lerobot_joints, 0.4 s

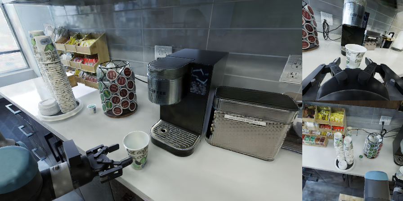R joints -265 -95 139 -22 24 149, 385 -263 81, 95 -29 -15, -26 -95 17, 85. Camera 169 -544 457, 71 52 -48, 58 -81 -3
{"j1.pos": -265.0, "j2.pos": -95.3, "j3.pos": 139.4, "j4.pos": -21.6, "j5.pos": 23.6, "j6.pos": 149.4, "grip.pos": 100}

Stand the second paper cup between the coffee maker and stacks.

{"j1.pos": -281.8, "j2.pos": -104.4, "j3.pos": 148.6, "j4.pos": -34.3, "j5.pos": -6.1, "j6.pos": 124.0, "grip.pos": 100}
